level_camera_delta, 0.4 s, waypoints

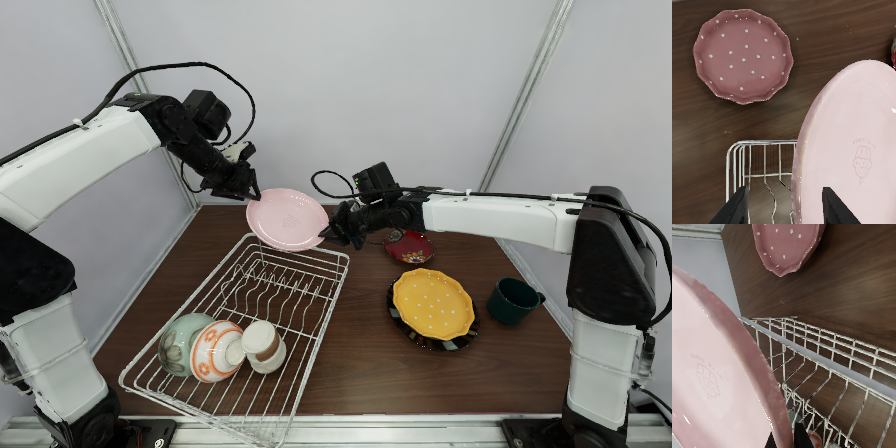R -29 401 446, -76 59 27, 55 81 -20, 6. L -207 318 494, 31 86 40, 93 -19 -31, 43. Camera 582, 0 63 77, 100 0 0

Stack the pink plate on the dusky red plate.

R500500500500500500494 L512514506500502500470
